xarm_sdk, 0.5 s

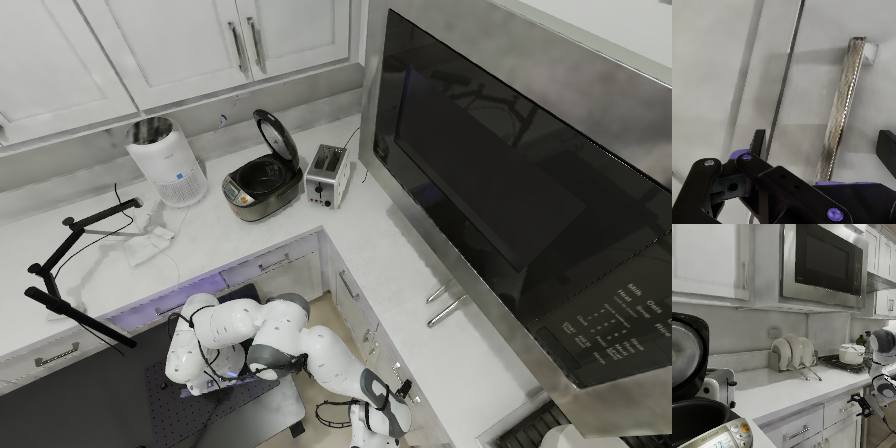R 548 -398 -165, 73 28 -62, 59 21 78, 87. Camera 245 -450 1136, 27 52 -81, 88 -47 -1
arm.set_servo_cartesian([547.6, -398.1, -164.5, 128.6, -0.4, 110.5])
arm.set_gripper_position(850)

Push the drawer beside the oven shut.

arm.set_servo_cartesian([533.9, -403.5, -149.8, 127.9, -0.2, 108.8])
